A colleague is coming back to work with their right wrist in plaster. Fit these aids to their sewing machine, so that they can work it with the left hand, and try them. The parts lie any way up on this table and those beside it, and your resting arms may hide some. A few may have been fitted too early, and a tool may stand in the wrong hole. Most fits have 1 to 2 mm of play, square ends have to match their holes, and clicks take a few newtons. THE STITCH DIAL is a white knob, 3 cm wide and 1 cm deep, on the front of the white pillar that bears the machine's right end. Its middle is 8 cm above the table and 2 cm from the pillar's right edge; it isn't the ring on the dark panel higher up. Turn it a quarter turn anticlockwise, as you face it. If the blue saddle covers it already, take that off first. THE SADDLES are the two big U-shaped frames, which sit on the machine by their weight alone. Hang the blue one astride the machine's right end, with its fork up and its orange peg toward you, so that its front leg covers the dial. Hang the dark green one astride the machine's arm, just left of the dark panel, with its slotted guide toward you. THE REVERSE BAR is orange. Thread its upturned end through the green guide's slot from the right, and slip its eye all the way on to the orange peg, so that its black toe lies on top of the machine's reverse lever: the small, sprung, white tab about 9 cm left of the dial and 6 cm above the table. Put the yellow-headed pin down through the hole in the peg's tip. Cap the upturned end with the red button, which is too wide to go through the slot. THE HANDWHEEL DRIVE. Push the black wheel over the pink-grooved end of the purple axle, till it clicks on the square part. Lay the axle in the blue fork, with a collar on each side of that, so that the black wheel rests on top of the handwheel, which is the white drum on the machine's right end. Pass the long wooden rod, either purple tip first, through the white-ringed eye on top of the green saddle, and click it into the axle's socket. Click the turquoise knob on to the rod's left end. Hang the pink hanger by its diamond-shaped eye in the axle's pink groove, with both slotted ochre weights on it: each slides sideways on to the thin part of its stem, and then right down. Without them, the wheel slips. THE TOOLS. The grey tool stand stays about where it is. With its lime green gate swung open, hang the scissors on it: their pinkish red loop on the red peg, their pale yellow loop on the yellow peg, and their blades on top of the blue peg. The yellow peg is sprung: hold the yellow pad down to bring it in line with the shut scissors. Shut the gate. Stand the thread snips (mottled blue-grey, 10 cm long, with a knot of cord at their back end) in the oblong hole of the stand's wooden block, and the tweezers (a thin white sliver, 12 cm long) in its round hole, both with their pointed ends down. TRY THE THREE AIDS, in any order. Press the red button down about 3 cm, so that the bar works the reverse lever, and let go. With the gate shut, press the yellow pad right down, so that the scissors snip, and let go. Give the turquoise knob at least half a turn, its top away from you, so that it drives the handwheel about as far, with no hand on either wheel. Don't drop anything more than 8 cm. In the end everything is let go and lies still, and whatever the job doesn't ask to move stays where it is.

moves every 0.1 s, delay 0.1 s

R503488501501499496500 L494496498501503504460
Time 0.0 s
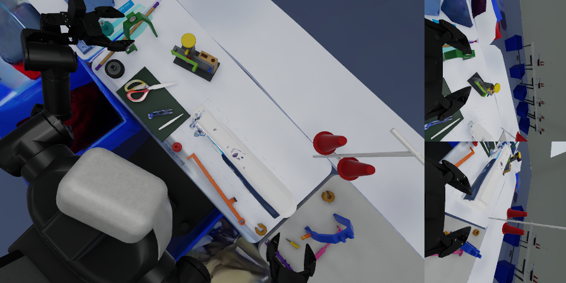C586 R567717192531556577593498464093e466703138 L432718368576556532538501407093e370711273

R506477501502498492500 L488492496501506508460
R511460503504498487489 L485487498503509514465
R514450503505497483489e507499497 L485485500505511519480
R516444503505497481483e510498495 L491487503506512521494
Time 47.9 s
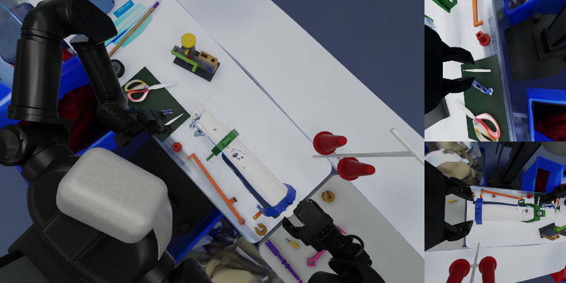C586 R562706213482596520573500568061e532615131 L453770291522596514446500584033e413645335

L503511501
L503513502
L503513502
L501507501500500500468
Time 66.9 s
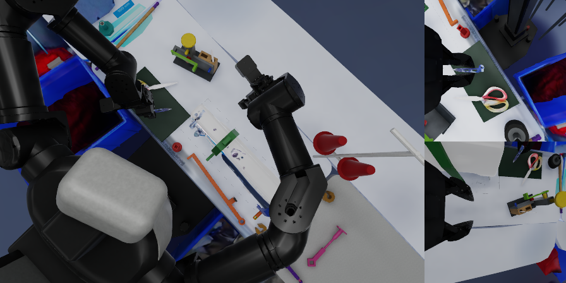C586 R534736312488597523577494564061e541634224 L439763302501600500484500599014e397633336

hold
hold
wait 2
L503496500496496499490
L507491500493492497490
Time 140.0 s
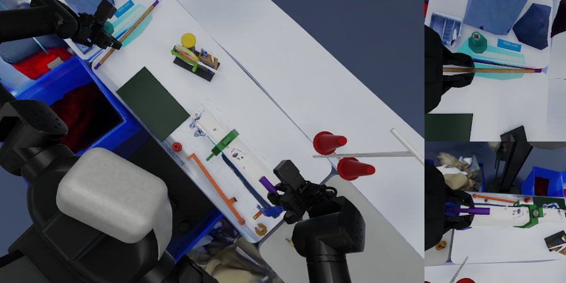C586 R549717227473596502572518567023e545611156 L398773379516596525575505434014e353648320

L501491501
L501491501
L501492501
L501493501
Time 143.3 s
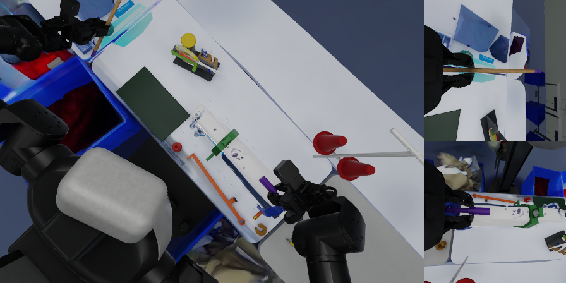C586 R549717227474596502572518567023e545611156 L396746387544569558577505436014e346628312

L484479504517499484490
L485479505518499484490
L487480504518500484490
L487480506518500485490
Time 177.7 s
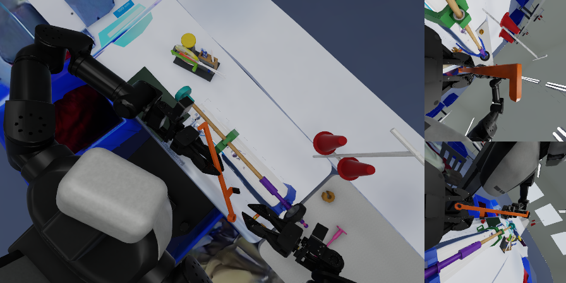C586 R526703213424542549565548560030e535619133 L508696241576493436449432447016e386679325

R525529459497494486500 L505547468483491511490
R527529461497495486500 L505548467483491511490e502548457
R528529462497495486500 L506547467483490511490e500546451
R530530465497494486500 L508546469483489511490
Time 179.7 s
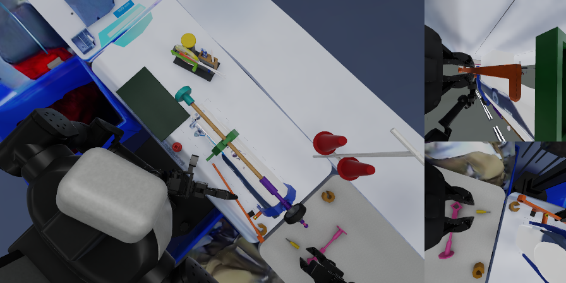C586 R589760161478596515558500582034e539655134 L525758215598500479500400499016e398717269

R499503502
hold
L499501498
L499501498
hold
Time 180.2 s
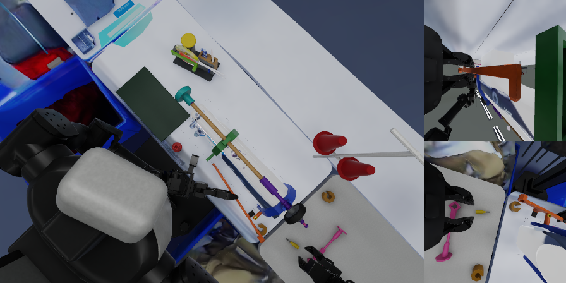C586 R588762161478596515558500582034e539657135 L525758215598500479500400499016e398717268

hold
hold
R499508503 L497500503499500501490
R497517504 L495500506
R494520504 L494500509
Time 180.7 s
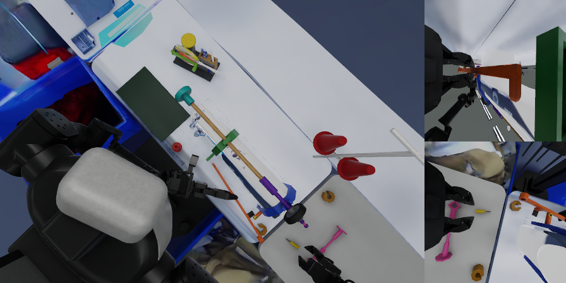C586 R588764162479596516558500582034e539658135 L525758215598500479501400500016e397717269

R495518503 L494500509
R496516502 L494500509
R496515503 L494501509
R497514502 L494500509
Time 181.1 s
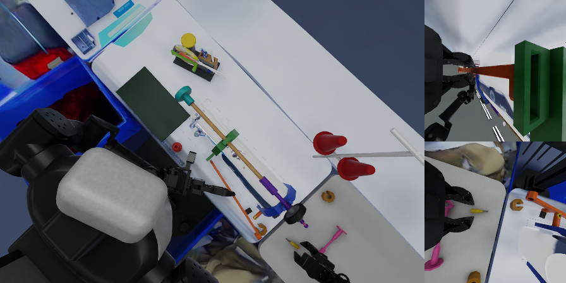C586 R587771163479596516558499582034e538662137 L522758219598501479501400500016e394717271

R497514502 L495500509
R498508501 L495500510
R499503501 L495500510
R500501500500500500465 L494498510
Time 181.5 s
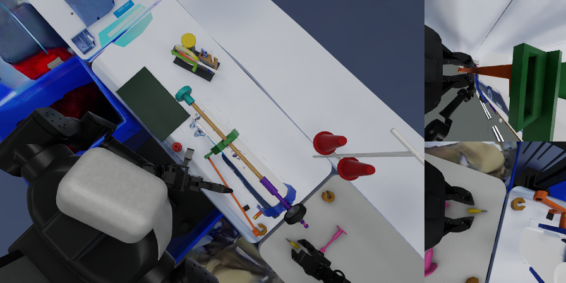C586 R586775164479596516558500582034e538665138 L520758222598501479501400500016e392716274

R499501500500499500465 L494495510
R499501500500499500475 L495494511
R500501500500500501487 L495493511
R500501500500500501487 L495493510
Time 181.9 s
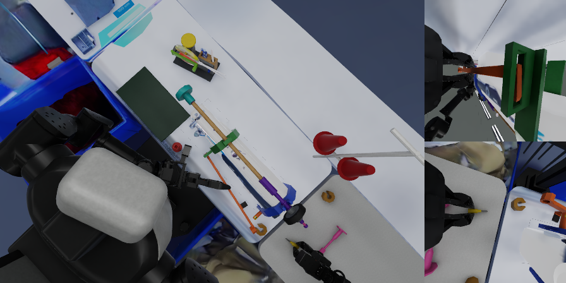C586 R586775164478596516557500582013e538665138 L518757225598501479501400500016e389715277

R500501500500500500487 L495493510
L495493510
L495493511
R498493499 L495493510
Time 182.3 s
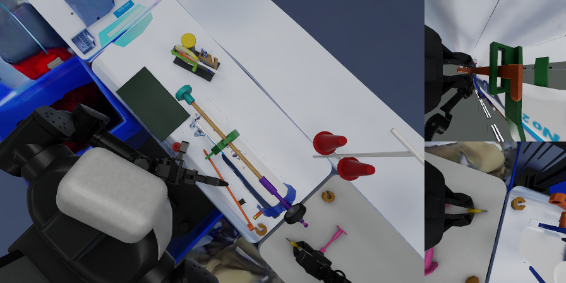C586 R586775164479596516558499582013e538665138 L515754229598501479501400500016e386714280

R499486499 L496493510
R500477499 L497495509
R500474499 L498496509500498500490e492499499
R500477498 L500498506e494500496
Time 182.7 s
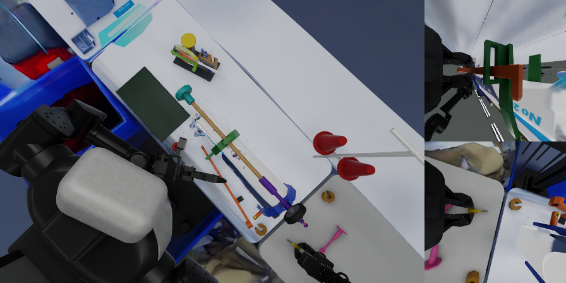C586 R586768164478596516558499582013e538660136 L514752232598501479501400500016e383712283

R499482498 L500499502
R499490499 L500499501
R500496499
hold
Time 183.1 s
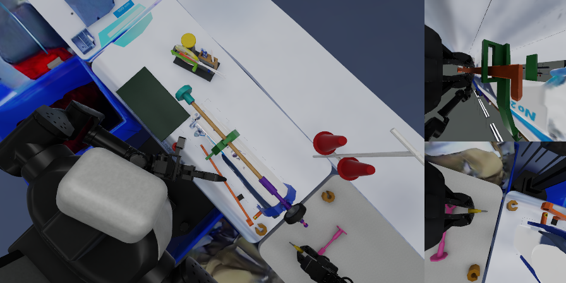C586 R586763164478596516557500582013e538654133 L514751233598501480501400500016e382712282

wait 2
L501501501500498500490
L501501502501497499490
L501500502500497499490
L501500502
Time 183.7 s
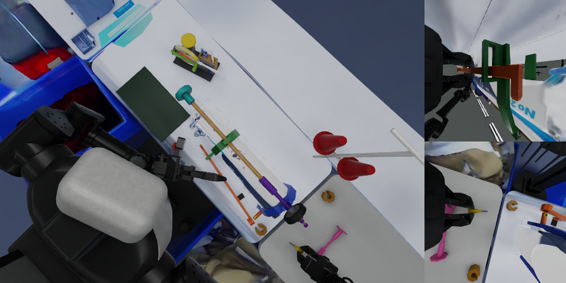C586 R586762163478596516558500582013e538654133 L514751233598500483500400500016e382713281

L502500502500498500490
L502500503500497500490
L501501502
L501501501500498500490
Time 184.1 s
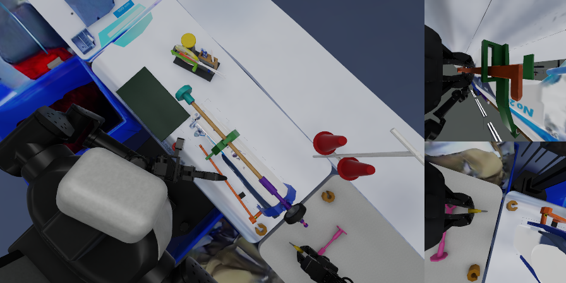C586 R586762163478596516558500582013e538654133 L514751234599500486500400500016e382713279

L501500502
hold
hold
hold
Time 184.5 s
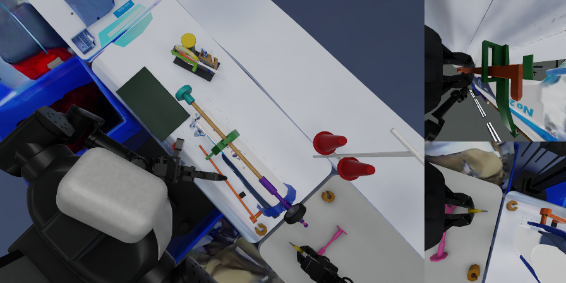C586 R586762163478596516558500582013e538654133 L514751234599500487500400500016e382713278

L502500502500498500490
L502499503501497500490
L502499502501496501490
L502499502500496501490
L502499502499497500490
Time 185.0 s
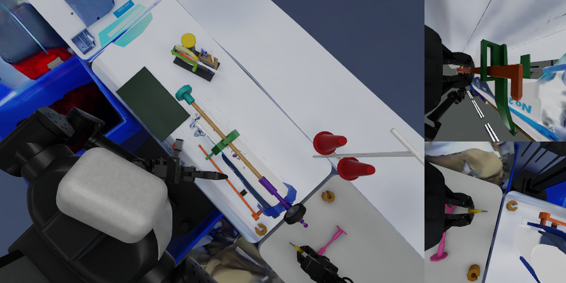C586 R586762163478596516558500582013e538654133 L515751236600501491501400499016e382714277

L502500503500497500490
L502501503500496500490
L502501501499497500490
hold
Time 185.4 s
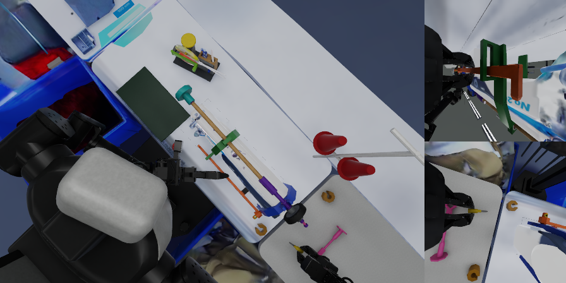C586 R586762163478596516558500582014e538654133 L516751237600501496501400499016e382714274

hold
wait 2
L500500500500499500522
L500500500500499500522
L500500499500500500519
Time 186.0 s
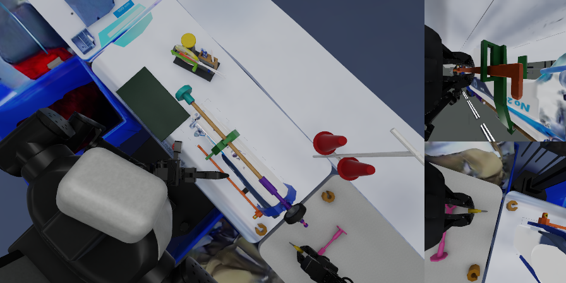C586 R586762163478596516558500582014e538654133 L516751237600501497501400500023e383715273

L500500500500500500508
hold
hold
hold
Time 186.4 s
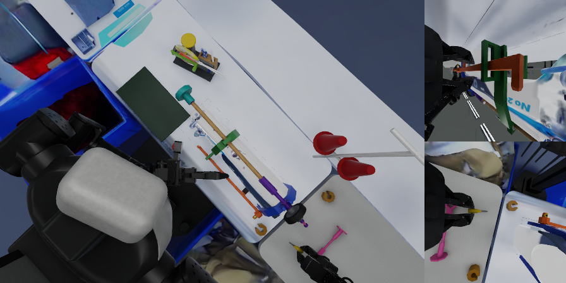C586 R586762163478596516558500582014e538652133 L516751237600501497501400500036e383715273

hold
R496498503501497496490
R492495506502493492490
R484492507502488487490 L491500500
R480491509503485484490 L481500501
R474488510504483484490 L471501501501501500500
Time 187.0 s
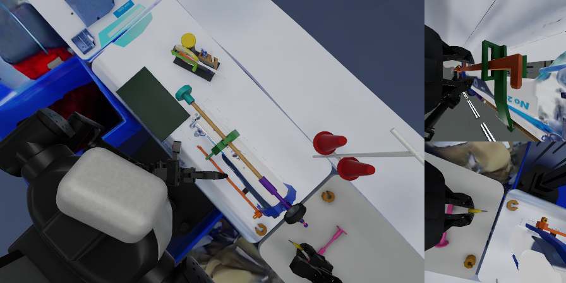C586 R584760167493598519547487588014e537638131 L514751237600500498500400500036e381714274

R473488511504484483490 L466500500
R473488512504484482490 L462500502509503499500
R473487515505483483490 L461498503516505497500
R474487515506484483490 L459499506520507497505
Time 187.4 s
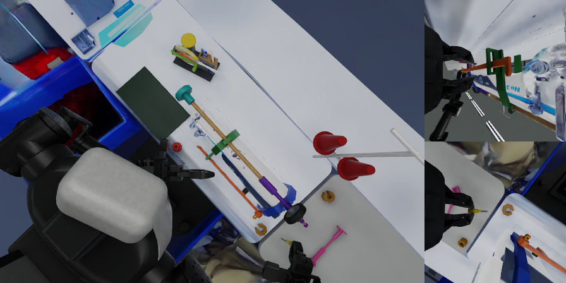C586 R576754172515595526518472594014e533618131 L501750238600498494498401490036e371710278

R476487515506484482490 L457498506522508497505e472480519
R474488514505484483490 L456499509523508497505e472478518
R474489514506485483490 L457500511523507497500
R474490513506485483490 L460502515524507496500
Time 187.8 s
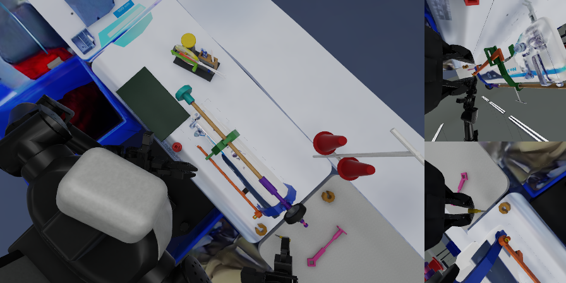C586 R569748179534585539485463592013e530612131 L483748241598496482489410459041e362702286

R473491512505485483490 L462504515524508496500
R473491512505485483490 L465509518524508496500
R473492510505485484490 L468511521524508496500
R475492509504485483490 L472514526524507496500
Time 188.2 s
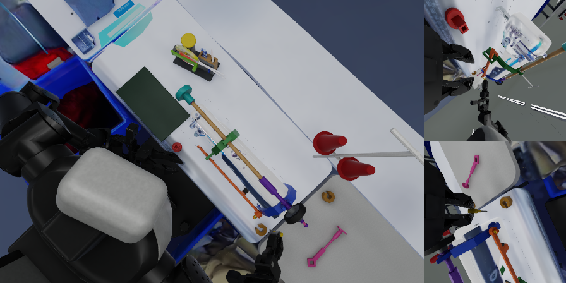C586 R560742186545570556454464581013e531618129 L468750246595498469476430432041e356694294

R478492508504485482490 L475516529524507496500e493487510
R478492509505485482490 L478520531525508496500
R479492509505485482490 L480522535525507496500
R480491511504484482490 L482523535524507496500
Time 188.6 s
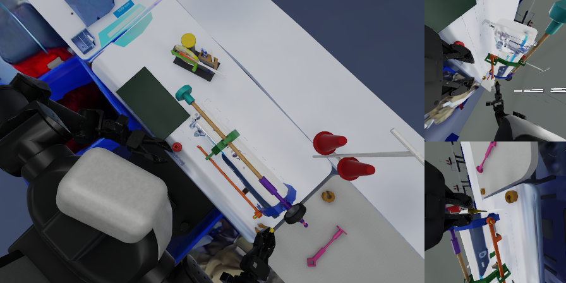C586 R551737191547552571428476565013e532631126 L458756256591505458463460416041e354690298

R483490513505484481490 L484523535523507495500
R487490512505487483490 L488521530520506496500
R488492510504489486490 L492518525518504497500
R492496508504491489490 L499512517513503497500
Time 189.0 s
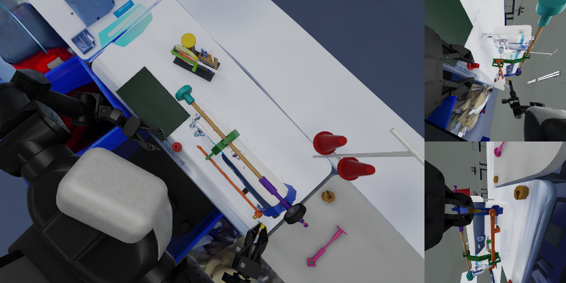C586 R543733195542536583412492547013e532641125 L451765268586514452453489413041e356690300

R494501507503493492490 L503510512509502498500
R497508505501496495490 L510505503504501499500
R500513503 L514503497
R500509502 L511500496e501505494
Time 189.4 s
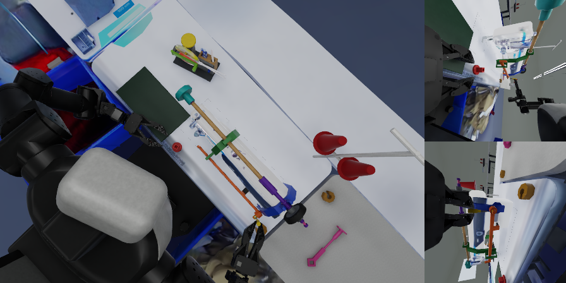C586 R541735197538530588408500540013e532646125 L452769271585518451450499413041e358691300

R501503501 L505498498e499503495
hold
hold
R500499502
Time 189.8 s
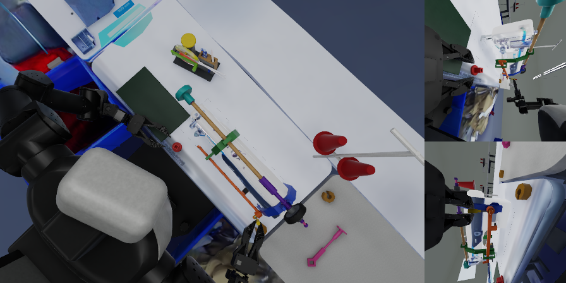C586 R541736197538529588408500540014e532648125 L454769270585517451450500413041e358692299

R500499502
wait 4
R499501500497500502490 L506501496
R499501500494500503490 L512502492
R500501499494500502490 L516501491
R499502499496500502490 L515500493
R499504499 L513500494
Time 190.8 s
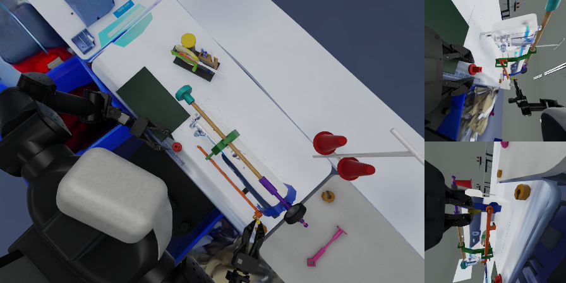C586 R541737198537536586408500539013e532644125 L458770267585518451450499413041e359694298

R499505499 L513501495
R499507499 L512501495
R500508499 L511500495
R500509498 L507500497
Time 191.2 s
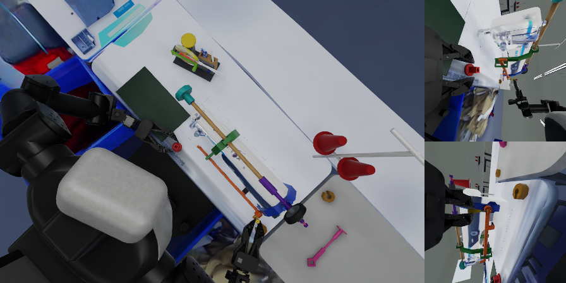C586 R541738198536537586408500539014e532644125 L462771265585518451450499413041e361696298

R499509498 L504499499
R499509499 L501500500500501499460
R500509499 L501500500500501499460
R500506498 L501500500500500500468
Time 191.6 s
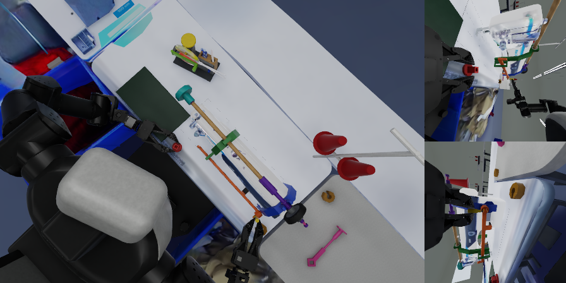C586 R541742198536537586408500539014e532647125 L463771264585517450450500414026e362696297

R499503498 L501499500500500500482
R499501498 L500499500500500500482
L500500500500500500482
hold
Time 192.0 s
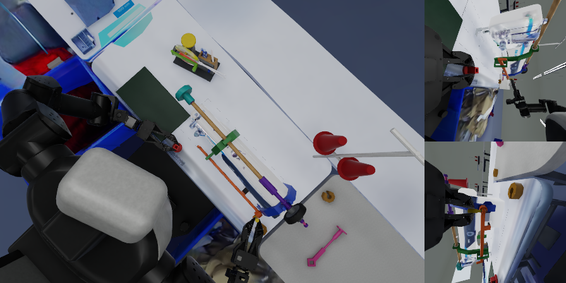C586 R541743198536537586408500539014e532648125 L464771264585517451450500413019e361696298

hold
L500494500
L499488499
L497482498
L496480496
L497482497
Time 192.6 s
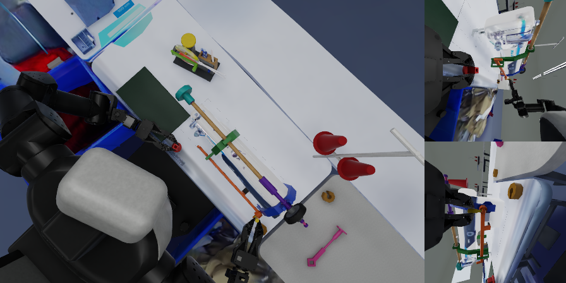C586 R541743198537537585408500539013e532648125 L464765264585517451450500413019e359692300

L498485498
L499492499e494495499
L499498499e496500496
hold
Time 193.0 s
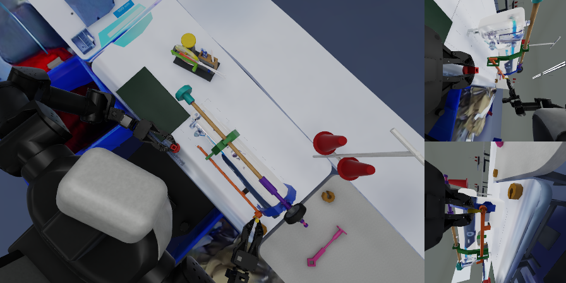C586 R541743197537537585408500540013e532648125 L463761264585517450450500414019e356689302

hold
hold
hold
R500500500500500500523
R500500500500500500523
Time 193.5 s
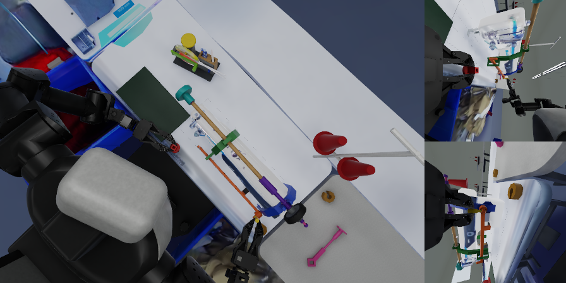C586 R541743197537537585408500540014e532648125 L463761264585517451450500413019e356689301

R500500501500500500519
R501499502500500499508
R501499502
R502499501
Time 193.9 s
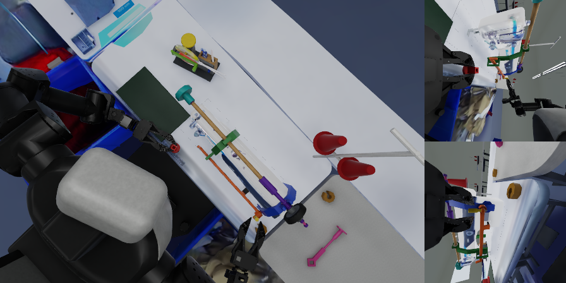C586 R540743197536538585408500539034e532648125 L463761264585517451450500413019e356689301

R502499501
hold
L499497500495499500490
L497494500489499501490
R497497492 L494492498482498502490
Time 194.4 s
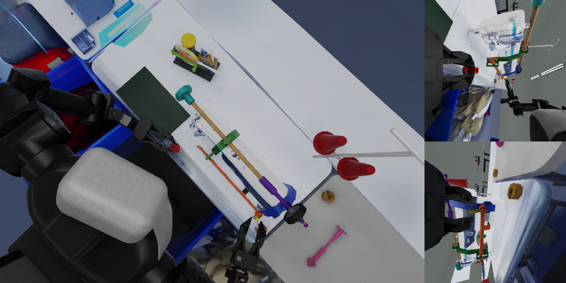C586 R540743197537537585408500539035e532648125 L463760264586514450450495413019e356689301

R493493484 L493490497478498503490
R492495476 L491490496476498503490
R495496475498501501500 L491489497475498503490
R511504474497503502500 L491489496474498503490
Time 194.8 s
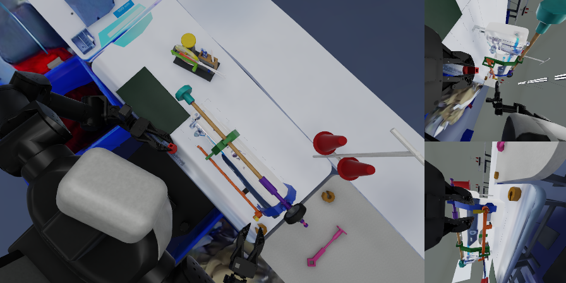C586 R539740192537537585408500540035e531647125 L460755264587501451454465418019e355690299

R525510474496504503500 L492489495474497503490
R536515472495505503500 L492489495475497503490
R541515471494505503500 L492488495474498504490
R543516470494506503500 L492487497474498503490
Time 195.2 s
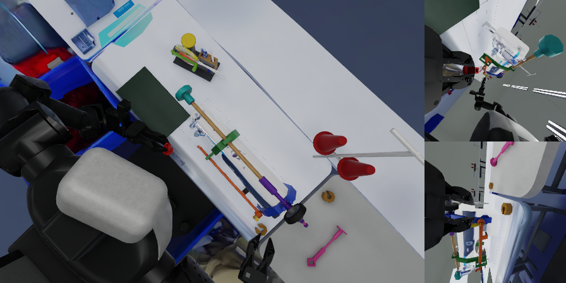C586 R551744181541543581411499546035e531646124 L457750263589487457459435436019e354691297

R543515470494506503500 L492487497475498503490e491496493
R542516471494505503500 L492489497475498503490e491496493
R544515471495506503500 L493487500475497503490
R543515472495506503500 L493487499475497503490
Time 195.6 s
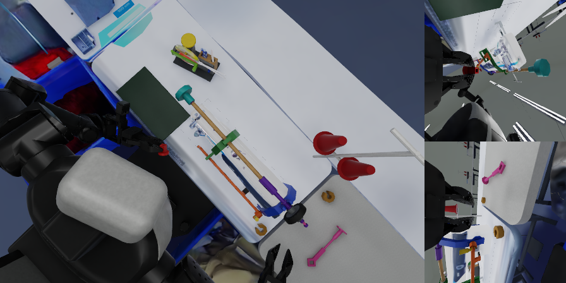C586 R570751169546551573416498554035e531644125 L455744262591475467464414464019e351689295

R544514474495506503500 L492487498474498503490
R546513475495506502500 L492489497474498503490
R546512475495505502500 L492489498475498503490
R543513477496505502500 L494489497475498502490
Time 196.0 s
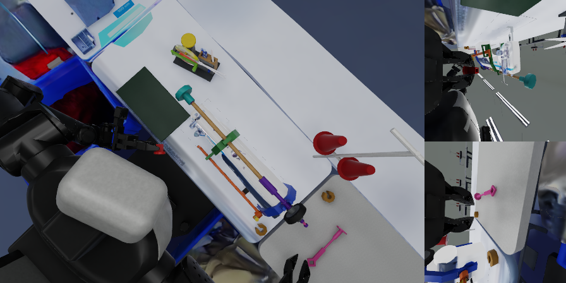C586 R588757157549559564421499561035e532645125 L452739263593469482468405497019e349687295

R541512479497505502500 L497489498474498502490
R533512488497504502500 L502491498474497501490
R529511494498503500500 L504492498475496499490e498507488
R520511504 L509494498475496497490e501512483
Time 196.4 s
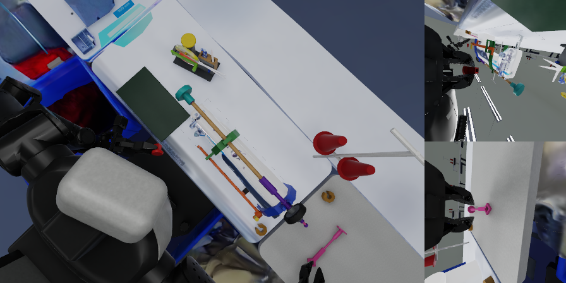C586 R603763149551564557426500567035e533649126 L452735262594466498469411532019e348687293

R512512509 L513496501475495497490
R505506507 L518498503476494496490
R502502502 L521498502476494494490
L526499501476494493490
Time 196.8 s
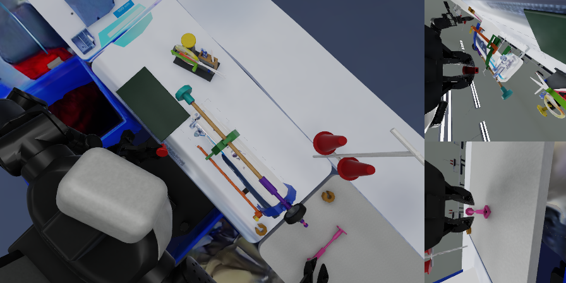C586 R607766151552564557426500567035e533654127 L457733263591464518460430559019e351694286

L528501501476493492490
L530502501477492492490
L532502501477493492490
L532502501477493492490
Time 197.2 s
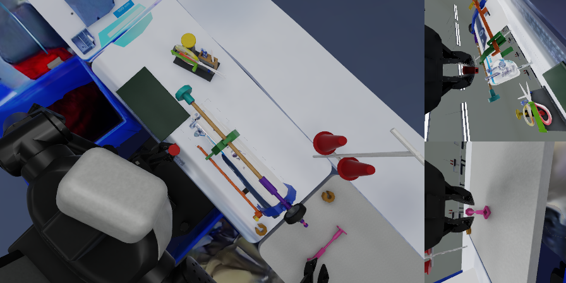C586 R607766151552564557426500567035e533654127 L469733264584465541447459574019e359704276

L531502501477492492490e528520467
L528502500479493492490e526516468
L525502502482494493490
L521506503487495495490
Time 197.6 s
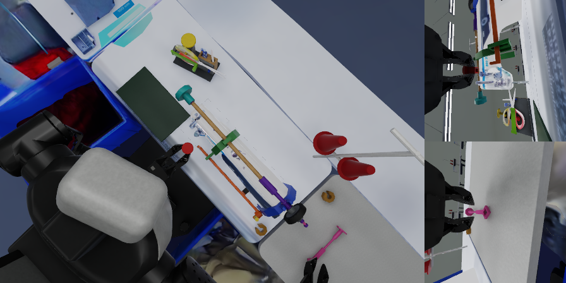C586 R607766151552564557426500567035e533654127 L480734264575472560436491576019e370711264

L518508503490496496490
L512513502494499499490
L508516501
L504511501
